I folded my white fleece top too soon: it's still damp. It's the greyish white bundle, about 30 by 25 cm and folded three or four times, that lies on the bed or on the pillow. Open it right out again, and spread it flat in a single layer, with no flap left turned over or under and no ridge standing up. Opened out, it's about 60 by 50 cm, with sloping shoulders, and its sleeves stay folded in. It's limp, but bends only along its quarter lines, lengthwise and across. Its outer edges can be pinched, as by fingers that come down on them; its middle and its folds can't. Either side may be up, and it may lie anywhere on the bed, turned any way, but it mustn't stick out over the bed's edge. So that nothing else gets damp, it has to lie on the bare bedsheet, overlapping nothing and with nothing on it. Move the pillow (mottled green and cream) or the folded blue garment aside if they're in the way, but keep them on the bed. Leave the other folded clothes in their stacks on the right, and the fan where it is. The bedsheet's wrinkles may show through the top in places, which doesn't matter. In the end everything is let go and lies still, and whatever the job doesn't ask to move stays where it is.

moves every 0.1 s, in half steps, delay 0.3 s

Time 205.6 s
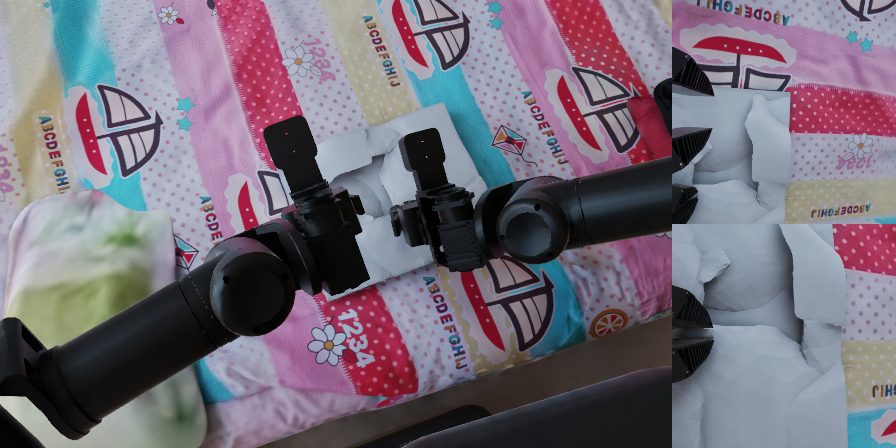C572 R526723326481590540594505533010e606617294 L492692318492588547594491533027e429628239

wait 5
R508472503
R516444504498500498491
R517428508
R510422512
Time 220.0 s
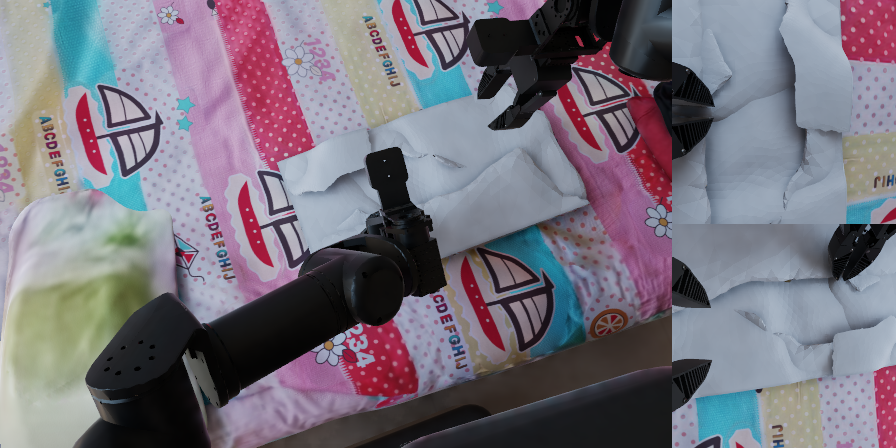C572 R558699357475596493477501597045e615596299 L518724324493588547597494525009e460636248

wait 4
L496474497
L488450496502500500491
L482436499506500501491
L480436501
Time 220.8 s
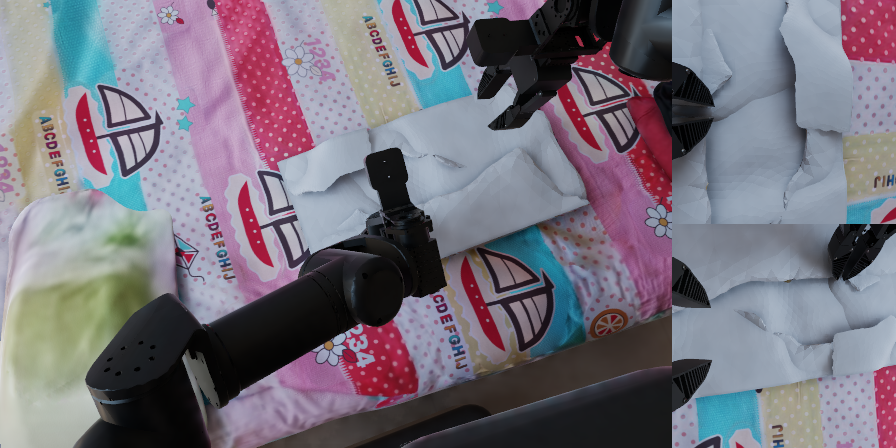C572 R558699357475596493477501597045e615596299 L519723323493588547597494525009e459636247

L476436501506498499491
L473436502507498495491e454498481
L483462504505498497491e472502484
L493486505
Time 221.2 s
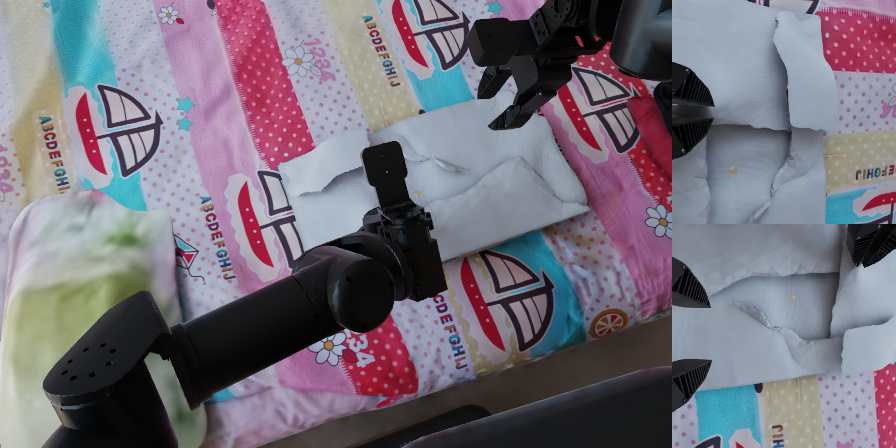C572 R558699357475596493477501597045e615596299 L516712321494587549597494524009e452634247

L495496503
L495496505
L493496505
L493498505
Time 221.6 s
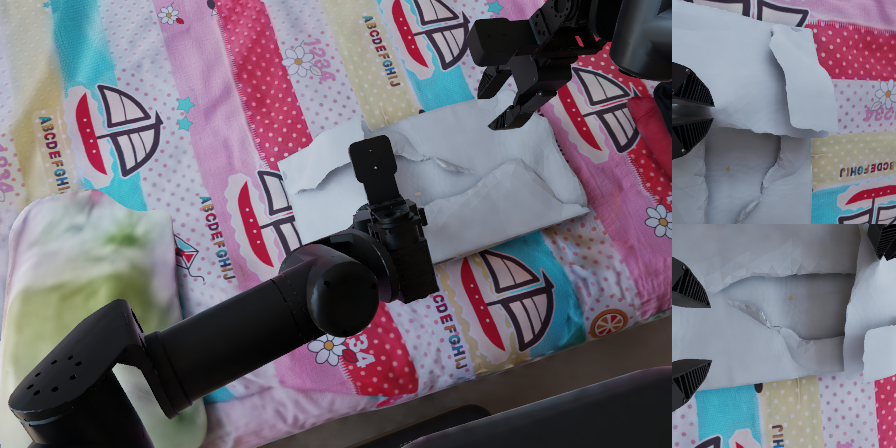C572 R558699357475596493477501597045e615596299 L514706321495586551597491525009e447634245

L495498503
L497498504
L497498504
hold
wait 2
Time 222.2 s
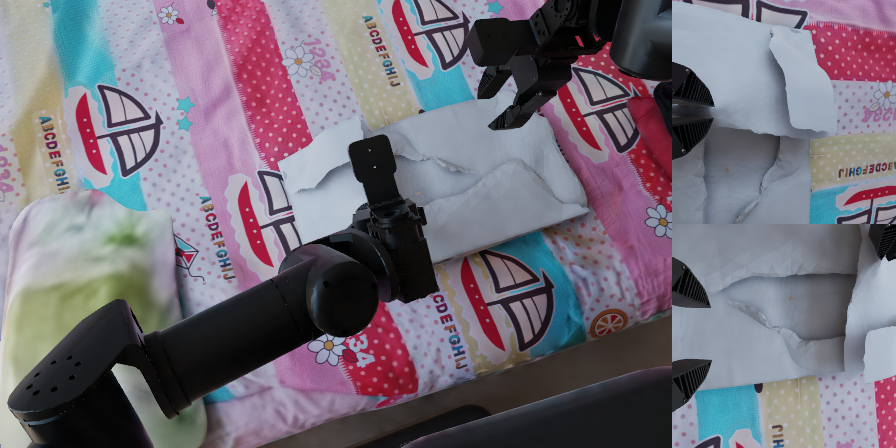C572 R558699357475596493477501597045e615596299 L514706321495586551596491525009e447634245

hold
L479474493503498492491
L460446486508498485491
L448442483509498481491
L447448478509498481491
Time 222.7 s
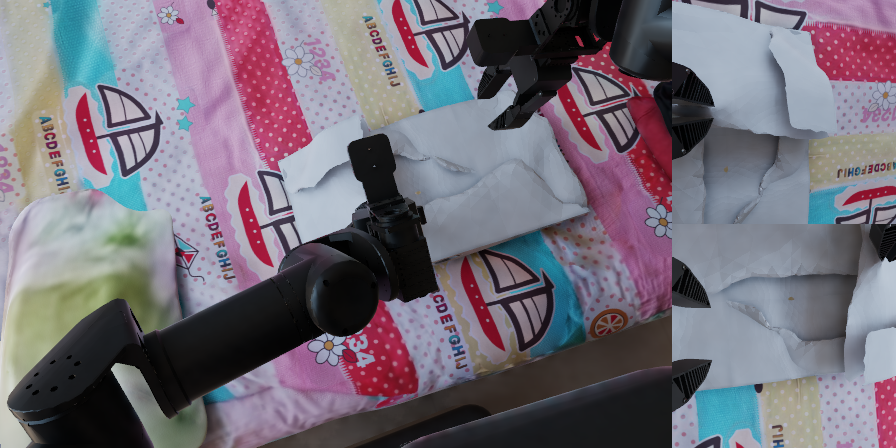C572 R558699357475596493477501597045e615596299 L513705321495586551596490525009e445634244

L441460475506496485491
L443470474506498485491
L462482483504498488491e461496450
L456492480503498490491e465498447
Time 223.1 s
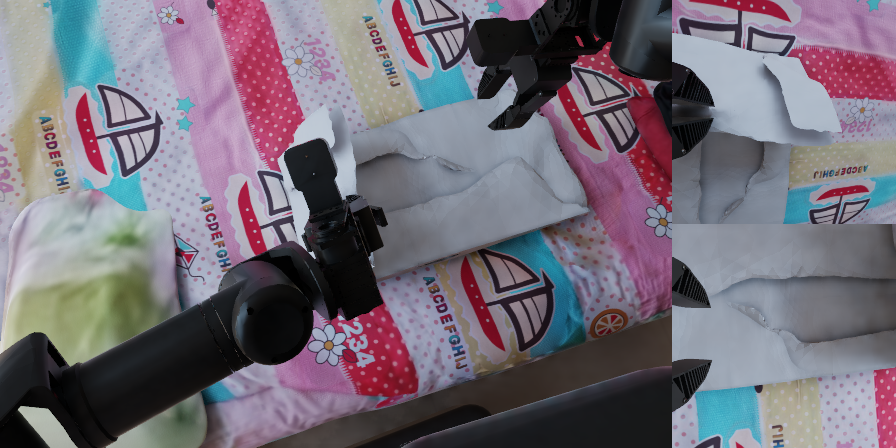C572 R558699357475596493477501597045e615596299 L501694318504582556594478526009e429631235

L447492476504498484491
L452498479501498490491
L456504480503498490491
L449510477504498484491
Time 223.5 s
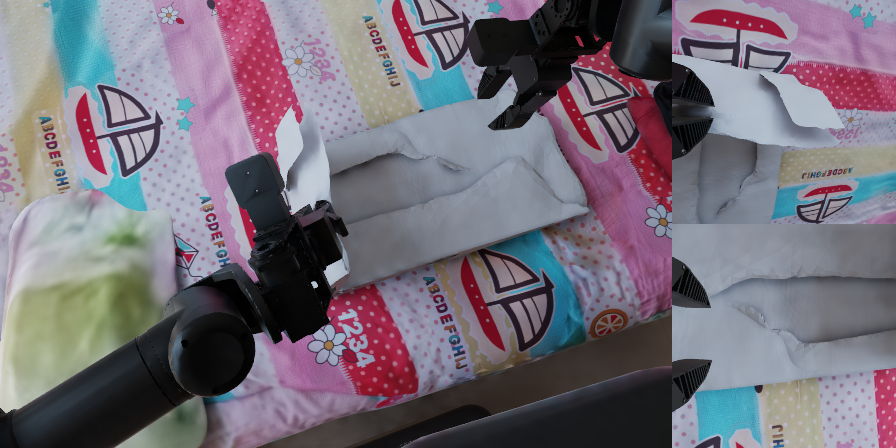C572 R558699357475596493477501597045e615596299 L491690315511579560591468527009e419628224

L450514479501496490491
L456518480501498490491
L453524477502498486491
L452526479499496492491e486492456
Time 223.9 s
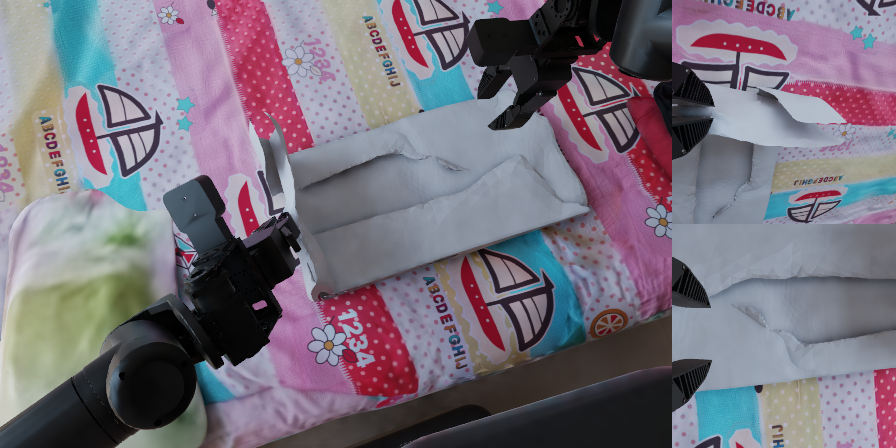C572 R558699357475596493477501597045e615596299 L480691311516577562587460527009e411624213

L460532480501498490491e493496461
L456540480502498484491
L456540480499496492491
L468542483499498492491
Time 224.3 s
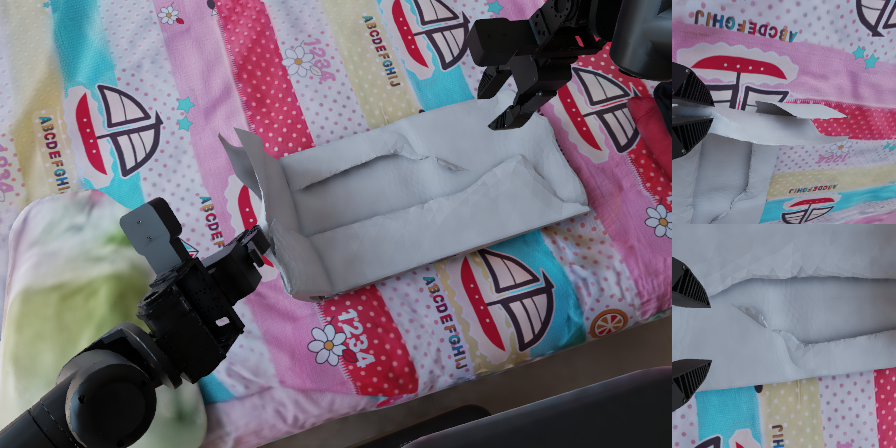C572 R558699357475596493477501597045e615596299 L471695308522574564583452527009e408621205

L474544486502498488491
L466550483499496492491
L484532488
L491526491499500496491
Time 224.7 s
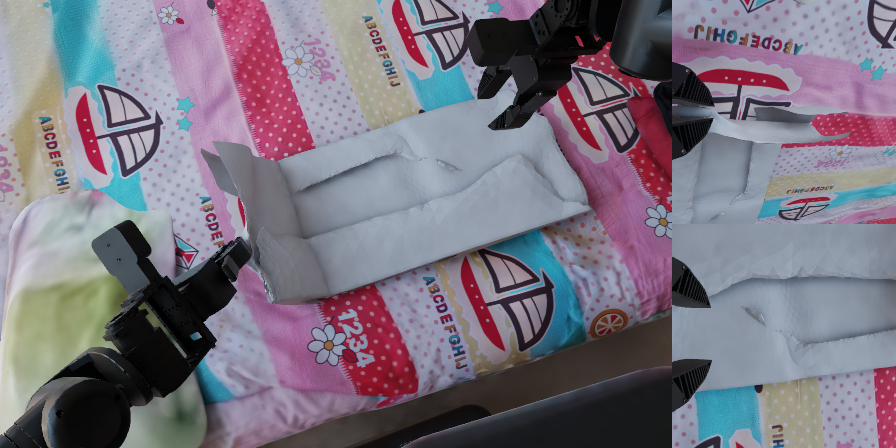C572 R558699357475596493477501597045e615596299 L464702306527570566579444527009e406620200

L495526491499500494491
L492530489
L497526490499500496491
L499522492
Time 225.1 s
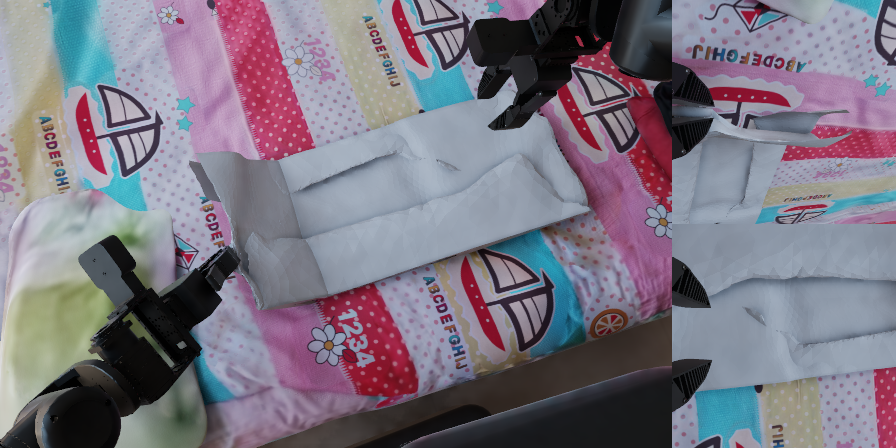C572 R558699357475596493477501597045e615596299 L460707304529569567576441527009e407620199

L499518492499500496491
L501516492
L501516492
L503516492499500496491
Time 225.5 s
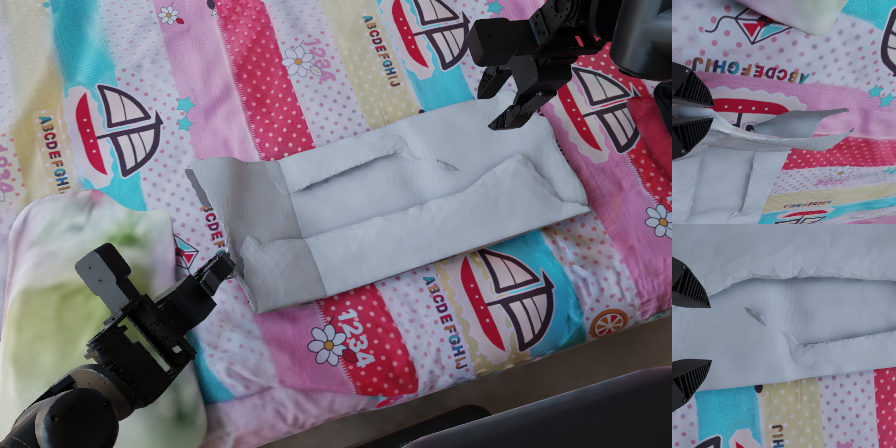C572 R558699357475596493477501597045e615596299 L458711304530568567575440528009e407621199

L503514492
L505510493
L507506493
L507506493
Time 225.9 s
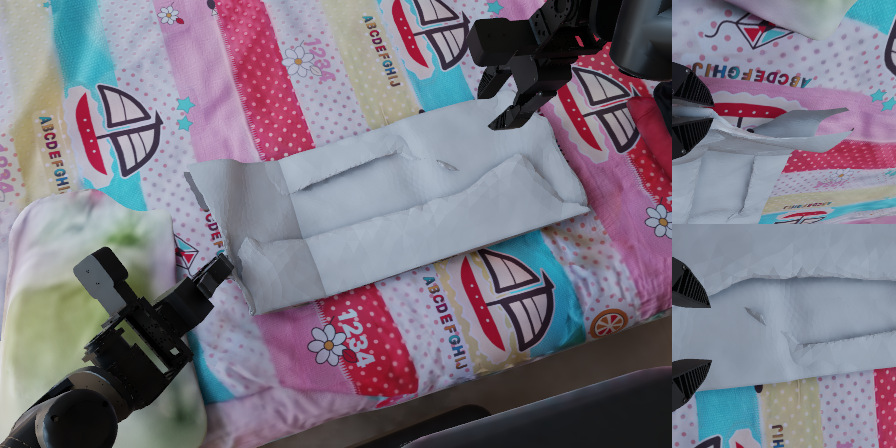C572 R558699357475596493477501597045e615596299 L457714304531567567574438528009e408622199

L507506493
L507504495
L507504495
L505502497
L505502497
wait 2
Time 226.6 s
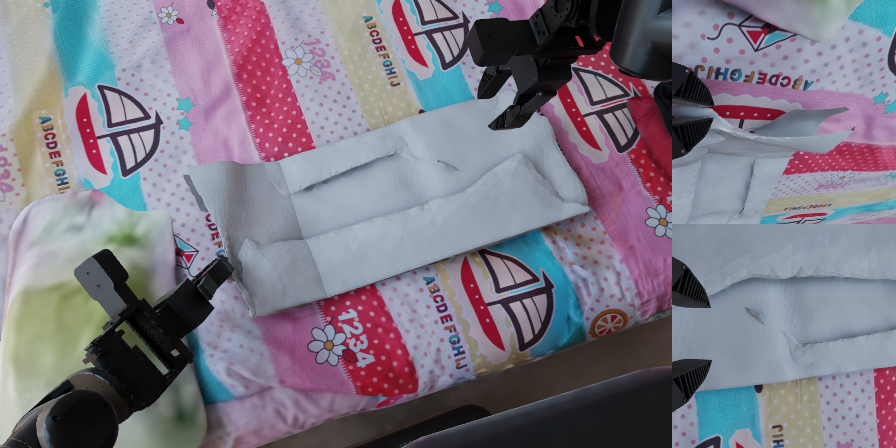C572 R558699357475596493477501597045e615596299 L457714303531567567573438528009e408622199

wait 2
R470508496502498498500 L500498498500502500537
R443514492503496496500 L500496498500502500537
R424518483502494498500 L496494501500500500530
R430520484502494498500 L494490501502498500512
R430522482500494498500 L492484501
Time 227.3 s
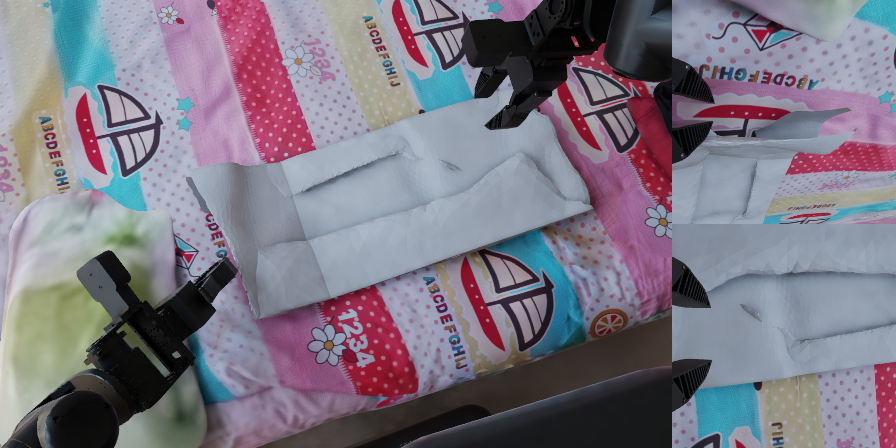C572 R554700357476597495477500597045e613597300 L458715302532568566573438528024e408622199

R430522484500496498500 L492484499
R431522486503496496500 L485472494
R432522484503496496500 L479458489500500502500
R432522484502494498500e451530503 L477452489499500504500
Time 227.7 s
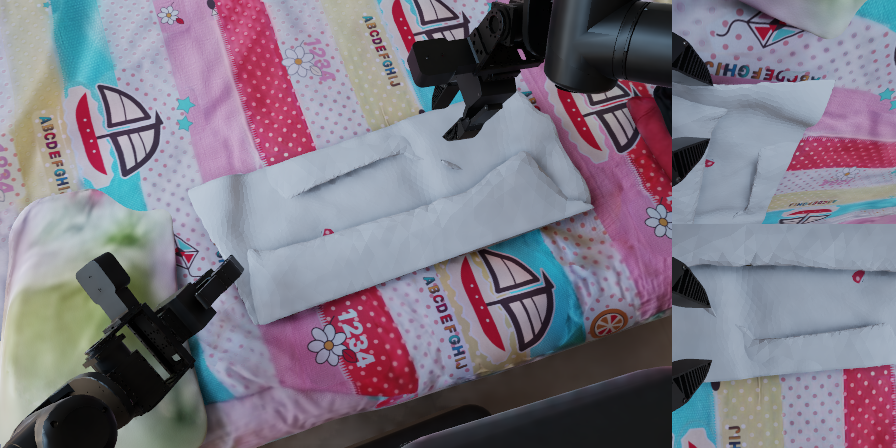C572 R539703354477597495472498596045e604599303 L459713301533567566573437527044e407621198

R433522487502494498500e449532501 L471442490497500508500
R432522482500496498500 L463436487494502511500
R430520484500496498500 L459430490496502514500
R461514492 L474456498499500508500
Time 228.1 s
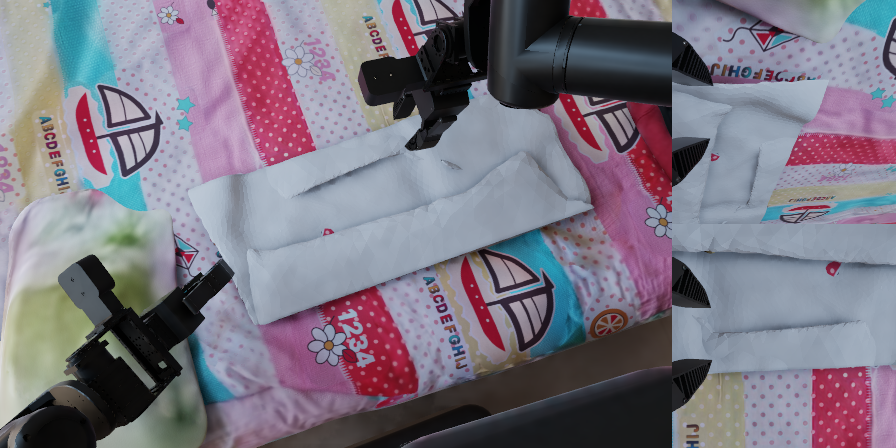C572 R525707352479598497469496595045e593603305 L456706298532569565574439528044e404615194

R463516493502498498500 L474456498499500508500
R451524491503498496500 L465446487494502511500
R434526481503494496500 L459434492496502514500
R463520489 L472456498499500510500
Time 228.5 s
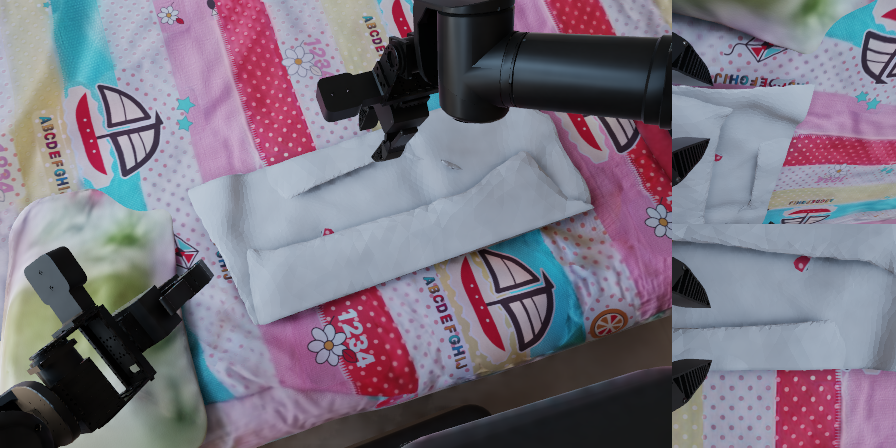C572 R514710350480598498466496594045e583607305 L451696294529574561578445530045e400606191

R488528496 L478464499499500508500
R498536500 L478466495497500506500
R499538494 L476464501501500506500
R499532494 L480472499501500506500
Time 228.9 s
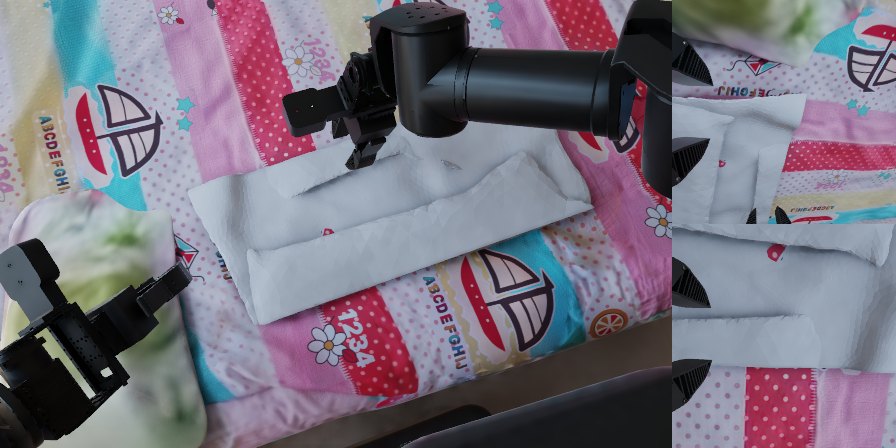C572 R504713348482598499464494593045e573610304 L446687291524578558582452530045e398598188

R499526496 L482476499499500506500
R497520495 L484478502
R499518496e493520489 L486482502499500504500
R499516496e493518489 L486484500
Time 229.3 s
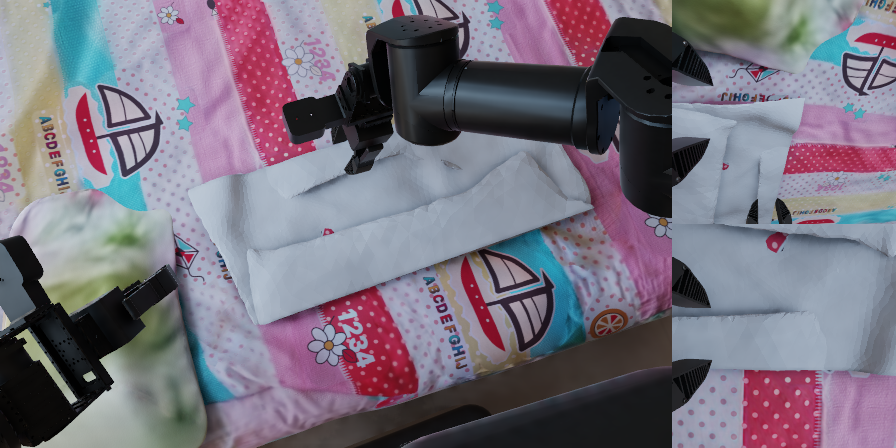C572 R504719348482598499464494593045e570613302 L443682290522580556584455530045e398594186

R495516491 L485484504501498504500
R495514493 L485484504
R499514496 L490486503499500504500
R499510496 L490488503
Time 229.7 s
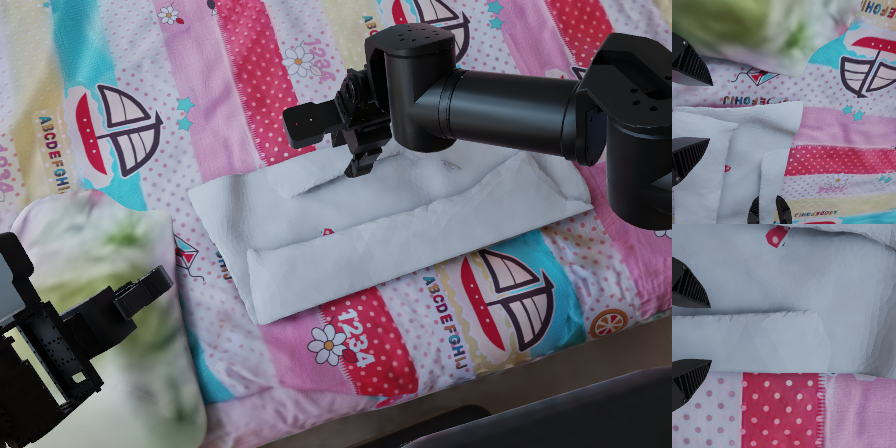C572 R503722349483598499464494593045e568616300 L441679289521581555585457531045e397592185

R499506496 L491492507
R499504496 L491494505
R499504496 L491496505
R499504496 L491496505
